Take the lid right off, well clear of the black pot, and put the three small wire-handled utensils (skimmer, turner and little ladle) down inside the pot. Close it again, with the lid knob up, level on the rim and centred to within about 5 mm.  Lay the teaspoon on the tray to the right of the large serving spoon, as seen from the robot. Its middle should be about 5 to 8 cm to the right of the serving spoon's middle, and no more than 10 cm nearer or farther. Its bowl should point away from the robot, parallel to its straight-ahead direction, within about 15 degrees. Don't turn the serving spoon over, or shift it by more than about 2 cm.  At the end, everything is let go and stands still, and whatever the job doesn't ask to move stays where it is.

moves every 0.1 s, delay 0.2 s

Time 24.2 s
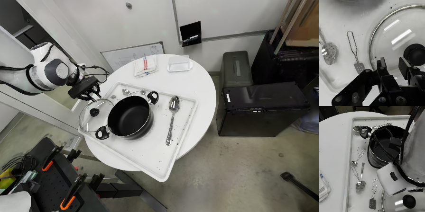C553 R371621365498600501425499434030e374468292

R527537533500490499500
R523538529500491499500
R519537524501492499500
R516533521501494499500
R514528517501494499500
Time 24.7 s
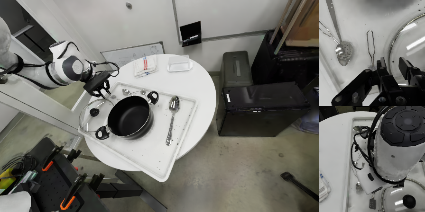C553 R379629373499600499431499427030e379477296

R511521514501495499500
R510519512501496499500
R509517511501496499500
R509518509501496499500
R509518509501496499500
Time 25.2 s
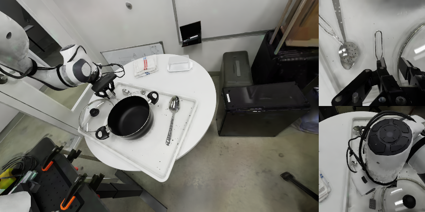C553 R382634375499600499434499425030e380484299

R509519508501496499500
R509518508501497499500
R508516508501497499500
R507513507
R506511506
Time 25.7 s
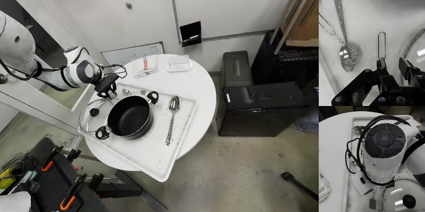C553 R383637376499600499435499424030e381487299

R506509506
R506509505
R506509505
R505509504
R503507503
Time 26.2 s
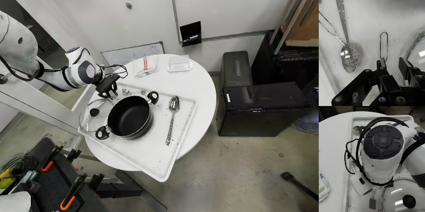C553 R384638377500600500436499423030e381488300

R501504502
hold
R499498501
R499497501
R499497500
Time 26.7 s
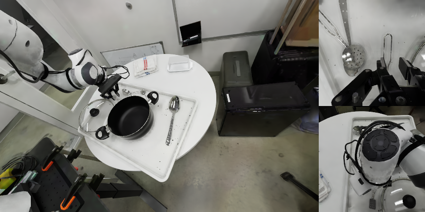C553 R385641378500600500437500423030e382491300

R498498499
R498498499
R498498499
R498498499
R498498499
R498498499
R499498499
R500498498
R500498498
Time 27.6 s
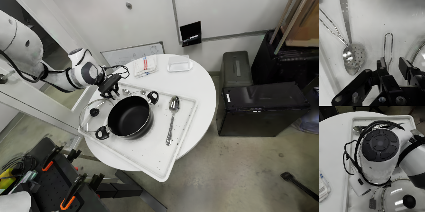C553 R384641378500600500437500423030e382491300

R500498498
R501507498
R501513499
R501518499
R502518500
R502521502
R504521504
R504521505
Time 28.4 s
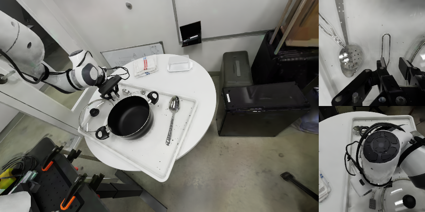C553 R384643377499600499437499423030e382492301

R505519507
R505518507
R505518508
R505517508
R505516508
